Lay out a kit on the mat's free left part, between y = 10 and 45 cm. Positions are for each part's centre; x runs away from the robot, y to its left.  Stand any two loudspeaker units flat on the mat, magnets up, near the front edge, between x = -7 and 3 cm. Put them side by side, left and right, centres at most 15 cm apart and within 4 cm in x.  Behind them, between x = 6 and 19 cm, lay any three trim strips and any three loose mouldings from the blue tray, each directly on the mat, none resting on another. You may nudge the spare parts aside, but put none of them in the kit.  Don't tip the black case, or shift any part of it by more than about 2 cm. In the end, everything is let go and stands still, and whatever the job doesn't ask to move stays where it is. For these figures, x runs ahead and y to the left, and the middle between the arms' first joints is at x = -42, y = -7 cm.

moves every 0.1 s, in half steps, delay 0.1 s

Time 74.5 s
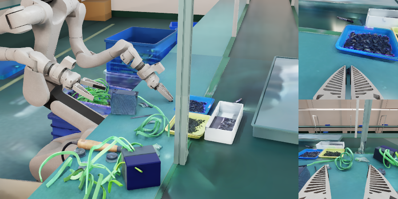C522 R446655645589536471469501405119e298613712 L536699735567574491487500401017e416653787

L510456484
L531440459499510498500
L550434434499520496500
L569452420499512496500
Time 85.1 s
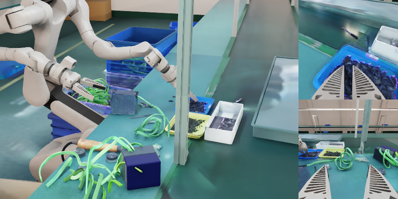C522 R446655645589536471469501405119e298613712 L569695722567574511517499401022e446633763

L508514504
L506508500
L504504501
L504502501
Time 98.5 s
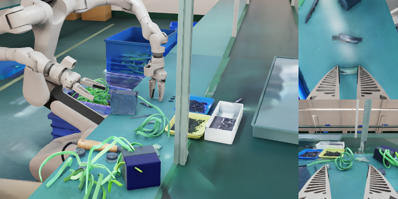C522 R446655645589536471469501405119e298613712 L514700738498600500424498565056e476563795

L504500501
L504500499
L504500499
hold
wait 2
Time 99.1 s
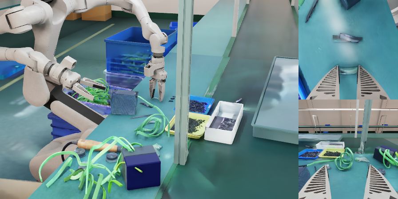C522 R446655645589536471469501405119e298613712 L515700738498600500425499566056e476563795

hold
L500500500500500500514
L500500500500500500509
L491488492495486504500
L483478485490470507500
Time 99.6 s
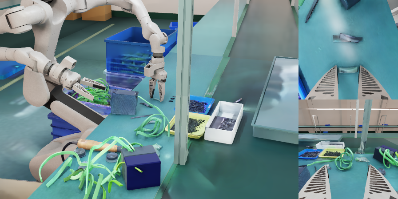C522 R446655645589536471469501405119e298613712 L514700737498600499424499565064e476563796

L471470475481448512500
L463470468475434514500
L457476470474428510500
L452480469475428508500
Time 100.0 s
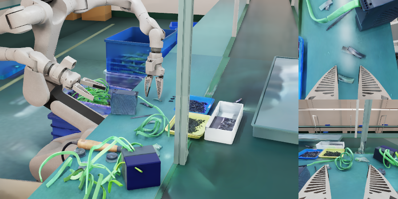C522 R446655645589536471469501405119e298613712 L509693729494598481405501532064e474564805

L457492482483430505500
L462504493490434503500e479558553
L467516502497440503500e486560534
L464526507500442506500
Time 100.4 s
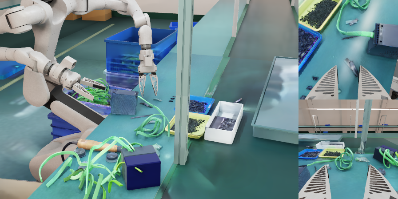C522 R446655645589536471469501405119e298613712 L504689721507594467401502483064e470571817

L474520504501450504500
L479512500501456502500
L489506497499476503500
L495502497499494503500
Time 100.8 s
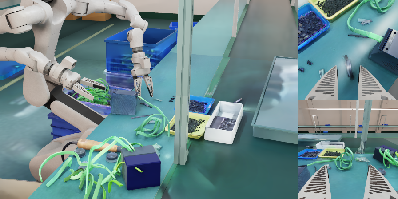C522 R446655645589536471469501405119e298613712 L500691722516594470411500454064e469578819

hold
hold
hold
L499510498500492500460
L501524497500484500460
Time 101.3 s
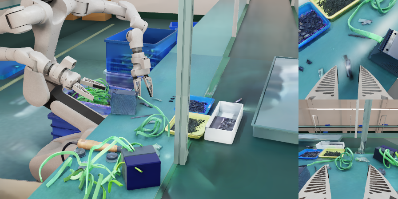C522 R446655645589536471469501405119e298613712 L500692721516594471413500451054e469578819

L499532496501486502481
L497530497501490502500
L497524497
L495520497
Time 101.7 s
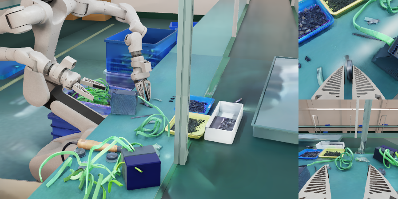C522 R446655645589536471469501405119e298613712 L500697721519594472417500444023e469581817

L499514498
L500510500
L500508500
L500506500
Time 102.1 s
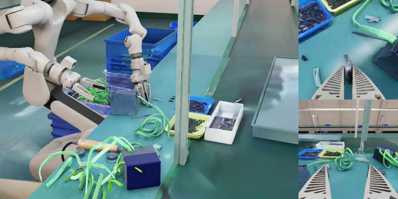C522 R446655645589536471469501405119e298613712 L500699721518594472417500444023e470583817

L502506499
L502506499
hold
hold
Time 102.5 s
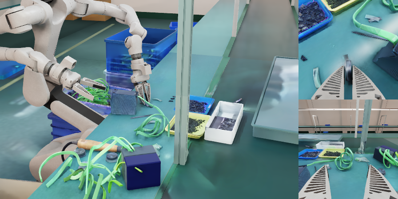C522 R446655645589536471469501405119e298613712 L500700720518594472417500444023e470583816

hold
hold
hold
L500500500500500500487
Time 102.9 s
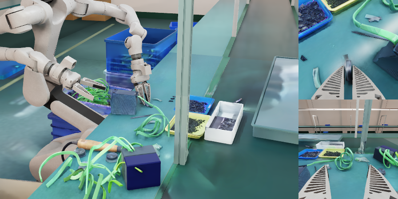C522 R446655645589536471469501405119e298613712 L500700720518594472417500444023e470583816

L500500500500500500487
L500500500500500500495
hold
hold
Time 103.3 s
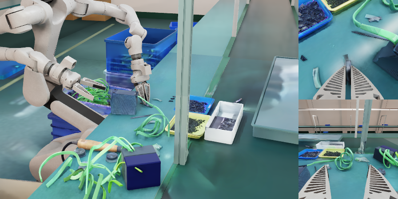C522 R446655645589536471469501405119e298613712 L500700720518594472417500444012e469583817

hold
L514482517
L527464533497498499500
L560450563497492497500
L577450585497486497500
L581470604501476497500
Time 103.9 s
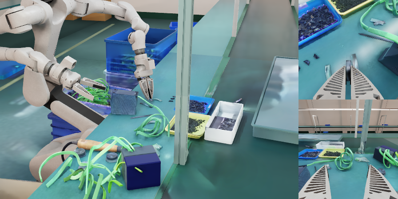C522 R446655645589536471469501405119e298613712 L507693728520594471419499441012e467579823

L574492615504470501500
L549524587503478503500
L529546558501488502500e488524514
L510544531e494528506
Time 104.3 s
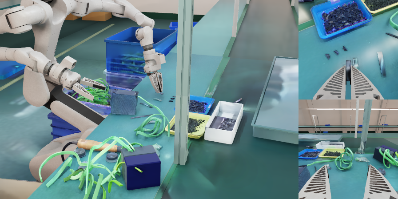C522 R446655645589536471469501405119e298613712 L521694747524594476429500429012e462576830

L493538517
L497516505
hold
hold
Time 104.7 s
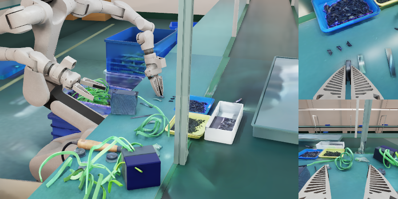C522 R446655645589536471469501405119e298613712 L521700750524594476430500428012e461579831

hold
L502498499500500500521
L502498499500500500521
L503476489509504508513
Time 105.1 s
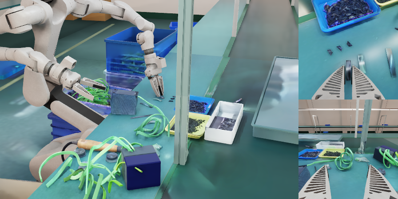C522 R446655645589536471469501405119e298613712 L521700750524594476430500428030e463579827

L504454478516508516500
L488444447529516526500
L471446427541524535500
L441452399539530532500
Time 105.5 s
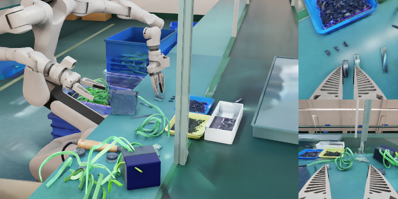C522 R446655645589536471469501405119e298613712 L518695746507599492426499433033e471574811

L431444381532530521500e493384225
L450458388506514498500
L466476399481494481500
L477506453474480477500
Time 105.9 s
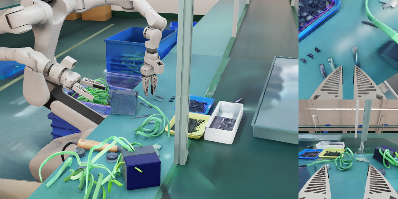C522 R446655645589536471469501405119e298613712 L504690727496600505418499442033e475558776

L488512476469472474500e500494626
L491512486472474477500
L492508488476478483500
L497506497487488492500
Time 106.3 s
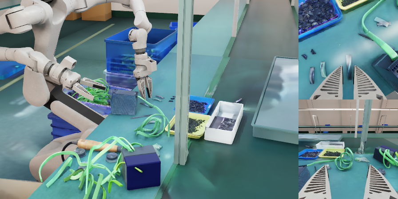C522 R446655645589536471469501405119e298613712 L502692720514598486429500430033e475557795

L495504504
hold
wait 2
L500514500502500499494
L502526499502500499494
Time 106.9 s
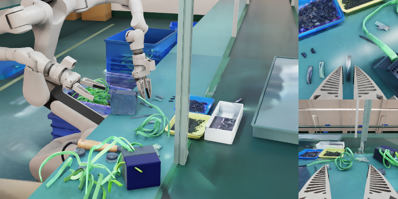C522 R446655645589536471469501405119e298613712 L501693720517597483431499427031e474559800

L502532499
L499532498
L499524498
L499518498
